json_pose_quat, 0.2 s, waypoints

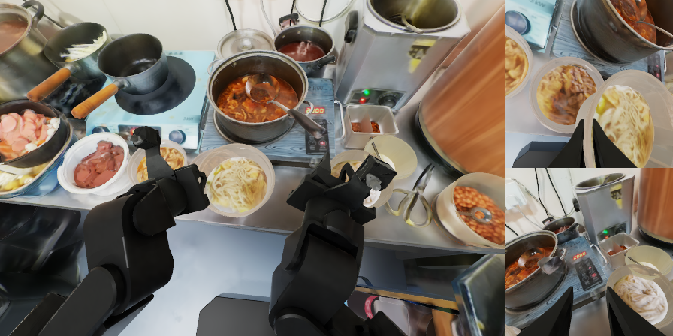R 471 -60 232, 92 -26 -28, -33 -92 -22, 33. L 450 174 182, 64 -18 -74, 18 -91 37, 8. Camera 303 49 552, 43 7 -90, 9 -100 -4
{"right": {"position": [0.471, -0.060, 0.232], "rotation": [0.013, 0.774, -0.203, 0.600], "gripper": 0.033}, "left": {"position": [0.450, 0.174, 0.182], "rotation": [0.150, 0.922, 0.148, 0.325], "gripper": 0.008}}

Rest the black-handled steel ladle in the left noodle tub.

{"right": {"position": [0.472, -0.065, 0.247], "rotation": [-0.019, 0.775, -0.240, 0.584], "gripper": 0.032}, "left": {"position": [0.452, 0.136, 0.184], "rotation": [0.145, 0.915, 0.140, 0.348], "gripper": 0.000}}
